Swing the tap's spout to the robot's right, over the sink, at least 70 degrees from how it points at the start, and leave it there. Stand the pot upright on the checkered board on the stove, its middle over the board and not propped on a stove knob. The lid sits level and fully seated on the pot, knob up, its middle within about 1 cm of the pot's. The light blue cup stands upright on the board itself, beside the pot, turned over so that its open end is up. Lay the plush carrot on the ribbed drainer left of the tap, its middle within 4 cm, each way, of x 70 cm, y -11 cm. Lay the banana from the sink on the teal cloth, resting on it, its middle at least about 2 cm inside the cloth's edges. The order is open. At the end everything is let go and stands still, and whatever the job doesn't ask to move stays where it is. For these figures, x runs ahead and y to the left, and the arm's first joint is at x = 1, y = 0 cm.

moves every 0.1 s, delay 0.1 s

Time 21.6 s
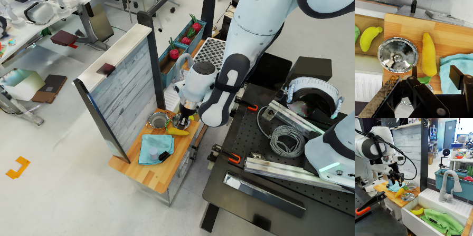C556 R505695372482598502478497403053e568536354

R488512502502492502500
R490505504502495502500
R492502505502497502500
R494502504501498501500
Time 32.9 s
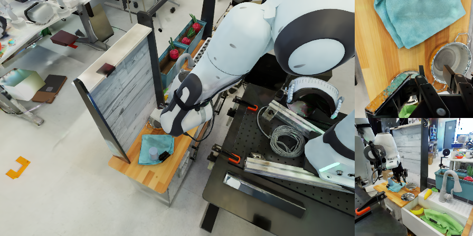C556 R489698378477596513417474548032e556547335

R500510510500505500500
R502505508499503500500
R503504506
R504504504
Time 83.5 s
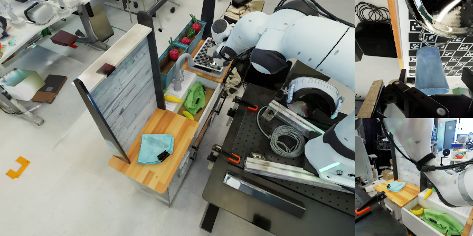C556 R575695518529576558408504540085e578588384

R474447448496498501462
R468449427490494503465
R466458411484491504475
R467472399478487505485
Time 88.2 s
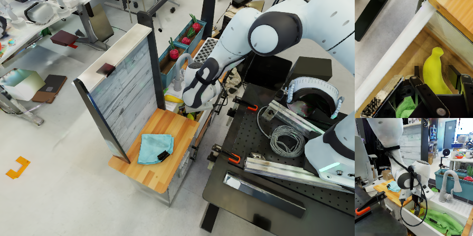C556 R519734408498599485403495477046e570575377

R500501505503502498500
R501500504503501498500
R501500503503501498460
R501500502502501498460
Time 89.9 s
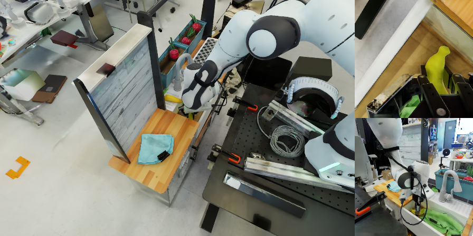C556 R519734410500599488402497480027e569574375

R520421496500510500490
R516402494501508500490
R513392491502505499490
R499408470503503499490
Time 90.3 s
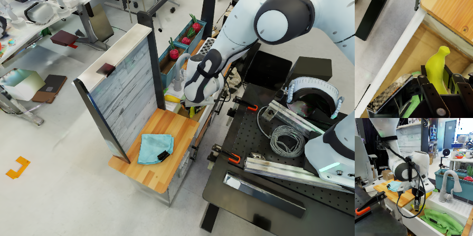C556 R520719411498599490401497487027e570561374

R488428448503501498490
R474454424503500497490
R464472411503500497490
R457483409504500498490
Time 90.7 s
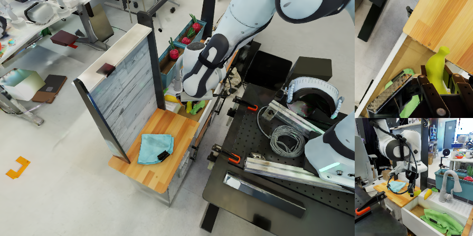C556 R513700399498600494401497488027e569544363

R453487413505501499490
R449493421504501499490
R444497428504501499490
R441504441
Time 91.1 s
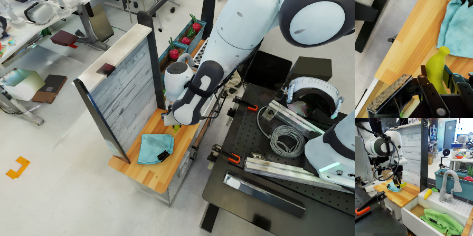C556 R497698371499600498401499488027e560542344

R441513451
R452517467
R462518479
R477514493
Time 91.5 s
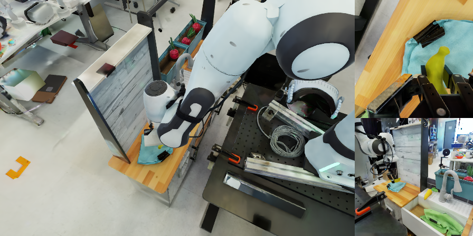C556 R480700353498600500401498488027e555548332

R487508500
R494503504
R498500503
R499498501
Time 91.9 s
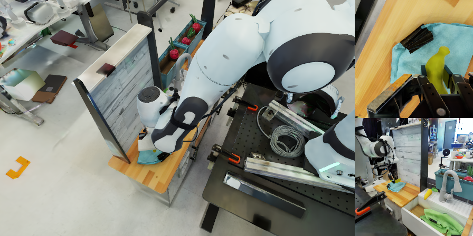C556 R477702353498600501401498488027e553552331

hold
hold
hold
hold
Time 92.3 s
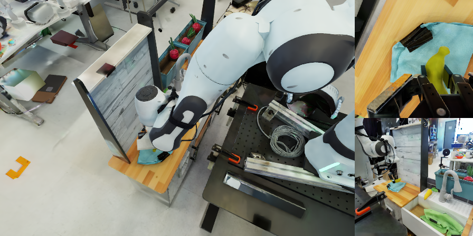C556 R477702353500600500401500488027e553552331

hold
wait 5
R500507501
R500514501
R500518501
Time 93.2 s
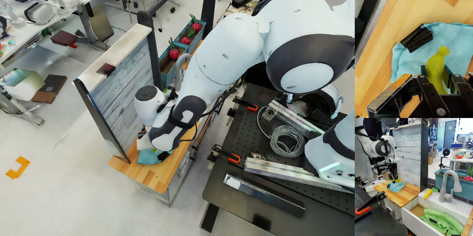C556 R477702353500600500401500489027e553553331

R499521501
R497518501
R496514501
R495508502
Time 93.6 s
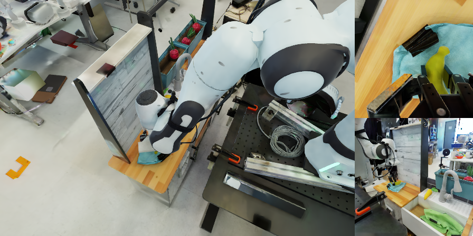C556 R478708352502600500401502489026e552557331

R494504502
R495501502500500503523
R495500502500500503523
R496500501500500503523
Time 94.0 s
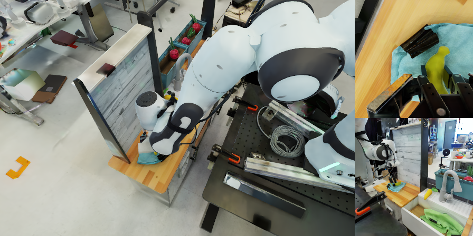C556 R478709352502600500401502489030e551558331

R496500501500500503515
R497501501500500502506
hold
hold
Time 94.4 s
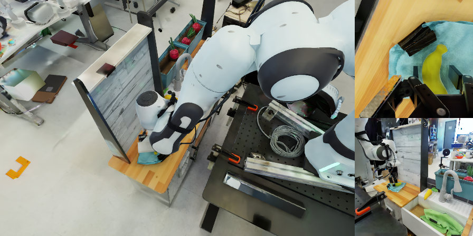C556 R477709353500600500401500489050e551558331

R500501498
R500500498
hold
hold
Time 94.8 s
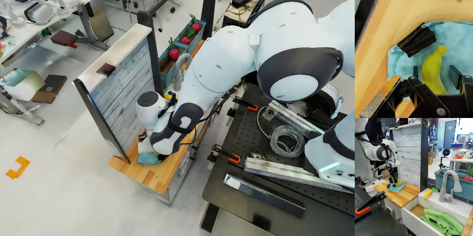C556 R477709353500600500401500489050e551558332

hold
R502487500
R502474500
R505448501500498500500
R510424503
R524408515500493498535
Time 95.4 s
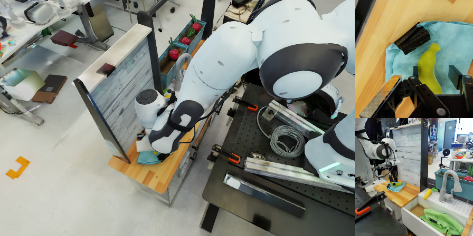C556 R474702353497600500401497488050e554552332

R539402527501488496535
R553408542501483494533
R563418551501479493523
R567426556501477493514
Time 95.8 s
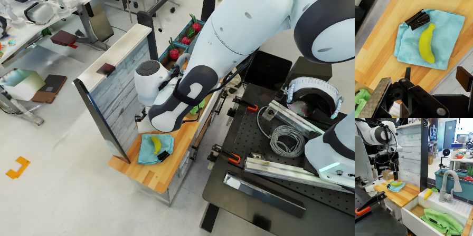C556 R478680362497600501403497477076e561536334

R567432556502476493500
R565433554502476493500
R563434551502476494500
R561433549501476494500
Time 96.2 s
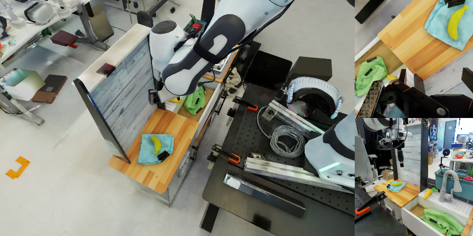C556 R492661381500600502411501455085e574522340

R560433550501476494500
R560433550501476494500
R559434551502476494500
R559436550502476494500
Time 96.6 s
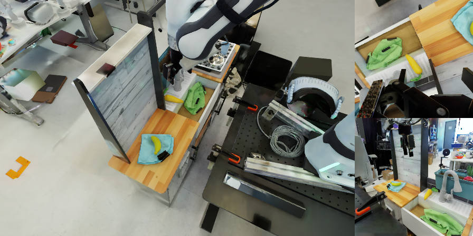C556 R505643399502600504424504435085e587512343

R558437549502476495500
R553443543501478495500
R548449538501480495500
R538461527500485495500
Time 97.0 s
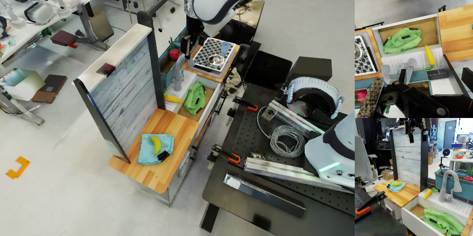C556 R520624418502600508443507418085e599506343

R529470519500488495500
R519482509500493496500
R513490503500496496500
R510494499500498496500
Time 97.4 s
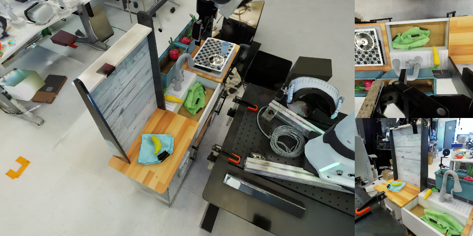C556 R525617423502600508451508413085e604504343

R509496498500499496500
R509496498500500496500
R509496498500500496500
R507495498500500497500
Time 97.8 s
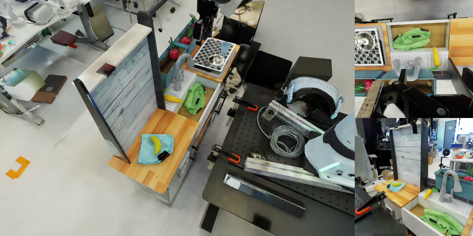C556 R527617423504600508452509412085e604504342

R504495499
R502496499
R500498499
hold
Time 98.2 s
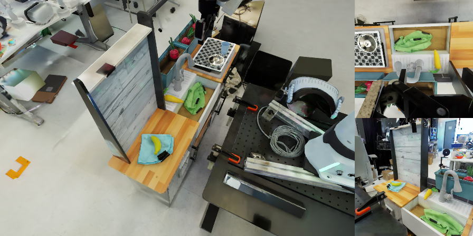C556 R528616423505600508453510412085e605503342

hold
hold
hold
hold
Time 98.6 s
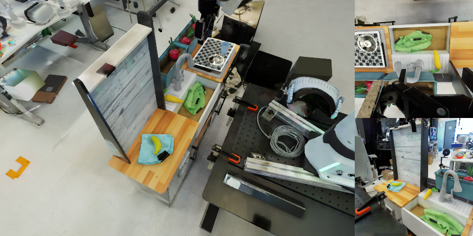C556 R528616422505600508452510413085e605503342

hold
hold
hold
hold
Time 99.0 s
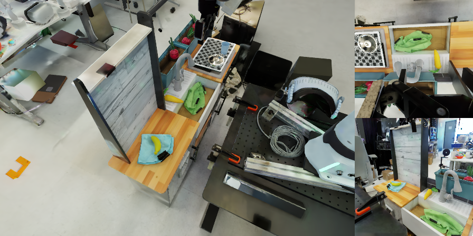C556 R528616422505600508452510413085e605503342

hold
hold
hold
hold
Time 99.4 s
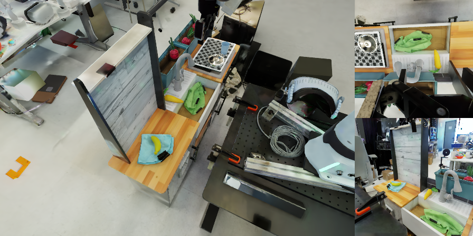C556 R528616422505600508452510413085e605503342

hold
hold
hold
hold
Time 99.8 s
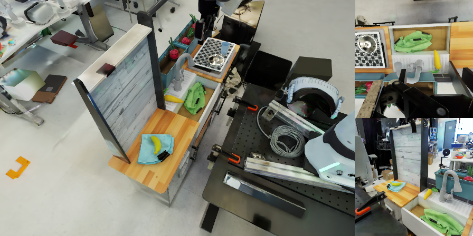C556 R528616422506600508452510413085e605503342

done
